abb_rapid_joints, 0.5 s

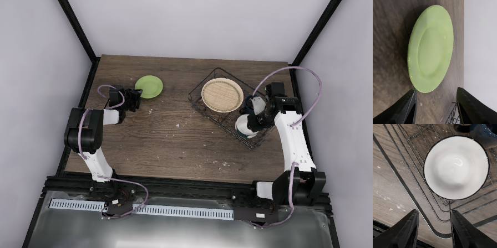R joints 1 77 73 -73 -10 -20, 261 -273 183, 21 17 -96, 38 -92 -8, 31. L joints 0 105 46 27 19 -79, 463 245 66, 80 -33 -50, 46 -20 86, 40. Camera -162 -30 990, 46 3 -89, 6 -100 -1
T_ROB_R: MoveAbsJ [0.9,76.8,72.6,-73.1,-10.0,-20.0], vmax, fine, tool0;
T_ROB_R: g_MoveTo 31.4;
T_ROB_L: MoveAbsJ [-0.5,105.0,45.9,27.2,18.9,-78.8], vmax, fine, tool0;
T_ROB_L: g_MoveTo 39.7;

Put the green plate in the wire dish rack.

T_ROB_R: g_MoveTo 31.6;
T_ROB_L: MoveAbsJ [0.5,106.0,44.7,27.8,18.2,-80.1], vmax, fine, tool0;
T_ROB_L: g_MoveTo 40.2;
